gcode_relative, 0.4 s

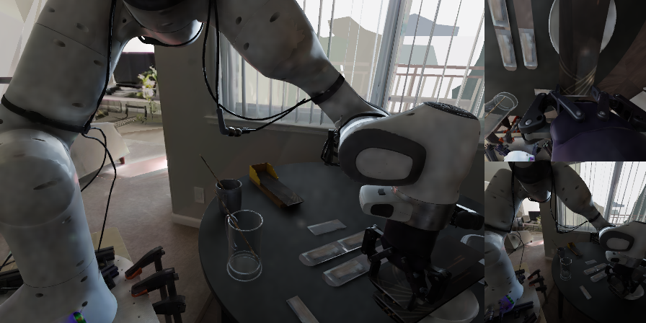R 503 -338 136, 0 2 -100, -9 -100 -2, 78. Camera 52 -504 562, 51 76 -39, 83 -56 1

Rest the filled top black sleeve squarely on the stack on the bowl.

G91 G1 X0.2 Y0.3 Z-12.5 A-0.1 B-0.1 C0.0 S37.5
